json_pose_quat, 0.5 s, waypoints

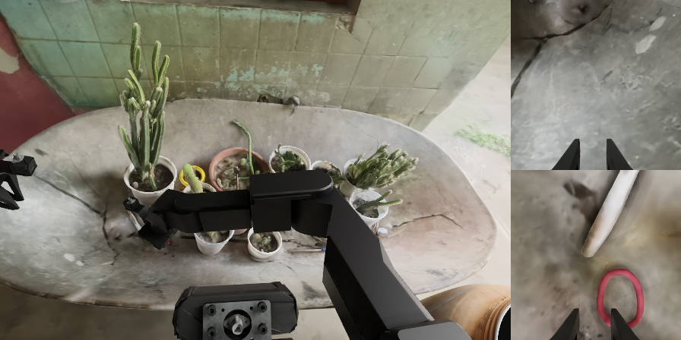R 372 181 52, 2 29 -96, 87 -48 -12, 21. L 368 416 251, 1 -18 -98, -100 -2 0, 17. Camera 46 8 720, 64 -12 -76, -9 -99 8
{"right": {"position": [0.372, 0.181, 0.052], "rotation": [0.122, -0.855, -0.496, -0.085], "gripper": 0.021}, "left": {"position": [0.368, 0.416, 0.251], "rotation": [0.064, 0.712, -0.696, 0.066], "gripper": 0.017}}

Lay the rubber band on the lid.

{"right": {"position": [0.376, 0.181, 0.042], "rotation": [0.112, -0.845, -0.513, -0.097]}, "left": {"rotation": [0.064, 0.711, -0.697, 0.065], "gripper": 0.018}}
